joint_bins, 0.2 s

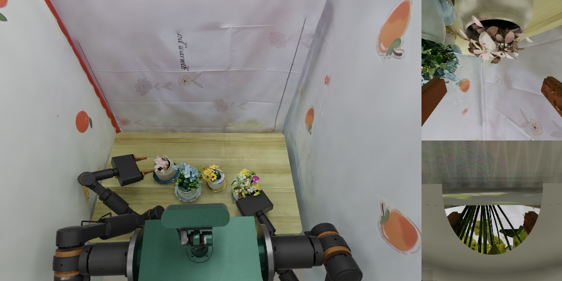R joints 62 -98 54 117 -38 -19 15, 342 -187 88, 91 38 -19, -38 92 0, 45. L joints -116 -118 65 -133 -35 126 -127, 446 266 169, 45 -78 -43, 87 50 0, 72. Camera -141 -43 1209, 57 0 -83, -3 -100 -2

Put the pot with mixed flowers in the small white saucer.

125 128 128 129 127 130 128 160 128 128 128 128 128 128 128 255
